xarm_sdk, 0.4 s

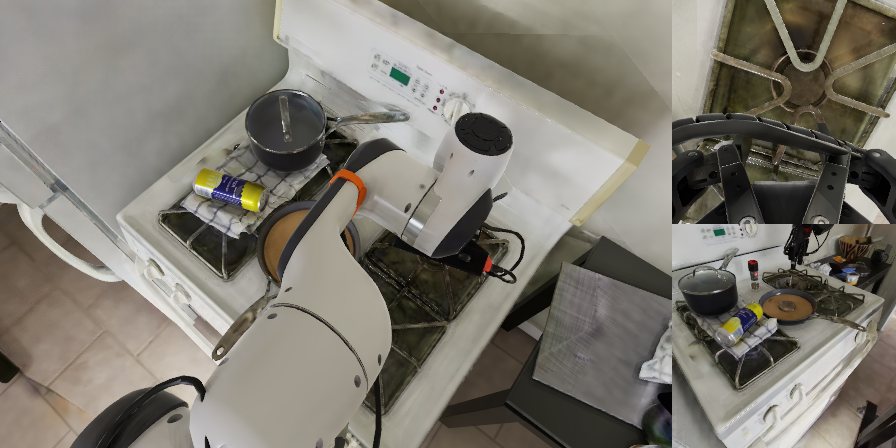R 717 -119 89, 7 0 -100, 10 -99 1, 59. Camera 328 -118 827, 40 21 -89, 47 -88 1
arm.set_servo_cartesian([717.3, -118.7, 89.3, 179.7, -4.0, 6.0])
arm.set_gripper_position(569)

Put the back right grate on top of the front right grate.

arm.set_servo_cartesian([755.6, -170.6, 71.9, 179.8, -4.8, 8.5])
arm.set_gripper_position(533)
